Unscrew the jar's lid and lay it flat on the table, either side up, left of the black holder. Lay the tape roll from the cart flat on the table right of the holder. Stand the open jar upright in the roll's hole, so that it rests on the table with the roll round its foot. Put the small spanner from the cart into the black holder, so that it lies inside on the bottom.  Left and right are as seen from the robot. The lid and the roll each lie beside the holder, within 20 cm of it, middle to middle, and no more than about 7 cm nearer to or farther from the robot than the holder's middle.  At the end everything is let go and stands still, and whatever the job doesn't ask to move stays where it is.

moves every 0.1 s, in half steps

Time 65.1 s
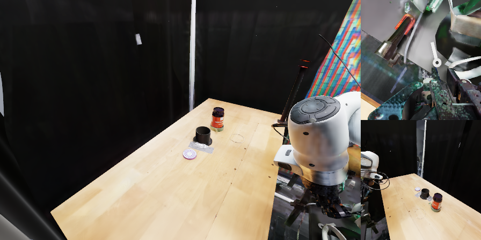C530 R601608307547588497493500400017e643456325

R502512501484504497483
R504522501470510494483
R507532504458512492486
R508540509454514493500
R506546506452514492500
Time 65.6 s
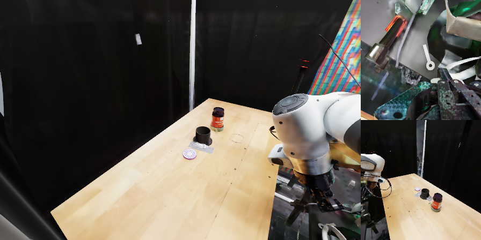C530 R602610307548585477486482403000e641458329

R508550503450514492500
R506550496448514491500
R503548492449514489500
R500544487447514488500
R501540484445514488500
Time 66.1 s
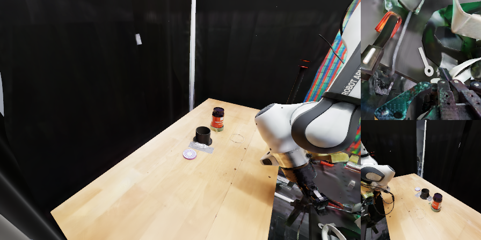C530 R605617308547573450476456414000e631464339

R503538478447514488500
R505536474449512489500
R506534468463508492500
R505530466475504494500
R503524465483502494500
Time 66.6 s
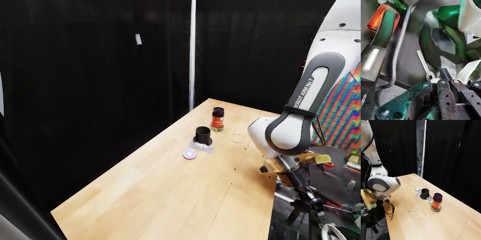C530 R608623305546558433469440426000e623474349

R500518468489500496500
R499516472492500499500
R498514476494500500500
R494516481494500500500
R495518484
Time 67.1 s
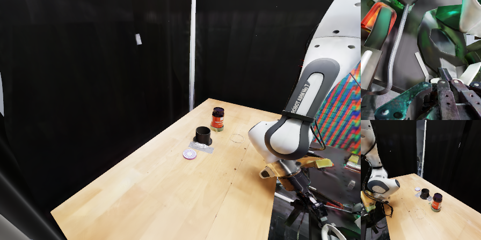C530 R609625303546556432468439428000e621476350

R494522485
R492524485
R492520487
R492516487
R492514487
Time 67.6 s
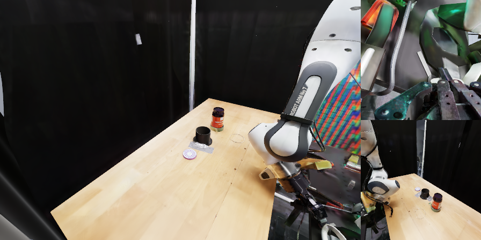C530 R609626302546556431468438428000e620477351

R492514487
R492514487
R491512489
R493512489
R493512489
R493512489
R493512489
R494512492
R496512494
R495512496
R495512496
R495512496
R495512496
R495512496
R495512496
R495512496
R495512496
R495512496
R497510503512506496500
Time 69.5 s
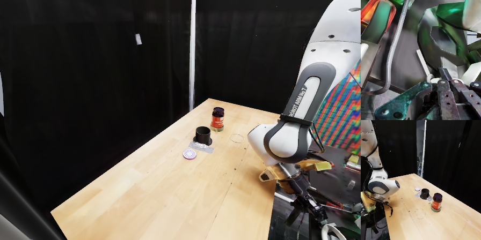C530 R609627301547556431468438428000e620478351

R497508508525510494500
R499510515539514490500
R501510522550514489500
R504510531558514490500
R506510538562514491500
